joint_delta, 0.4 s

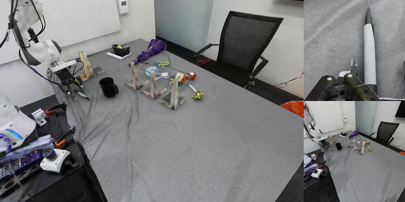R joints 20 36 27 -136 -59 118 -7, 296 185 20, 14 -66 -73, -97 -24 3, 62. Camera 263 -713 611, 40 62 -68, 81 -59 -6

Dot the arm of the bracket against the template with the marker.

R518507489516488486508501
